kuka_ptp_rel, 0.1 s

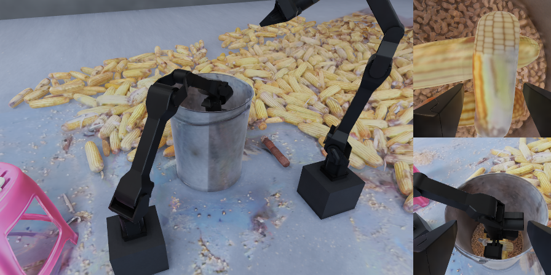R joints 39 81 131 -87 -12 0, 193 -127 580, 47 66 -59, 75 -65 -13, 61. L joints -50 129 98 -53 4 0, 283 -25 132, 3 -13 -99, -77 -63 6, 51. Camera -523 302 761, 78 -27 -57, -34 -94 -1

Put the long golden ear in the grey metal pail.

R: GRIP(62.0)
L: PTP_REL {A1 -0.08, A2 -0.42, A3 0.77, A4 -1.14, A5 0.02, A6 -0.09}
L: GRIP(52.8)
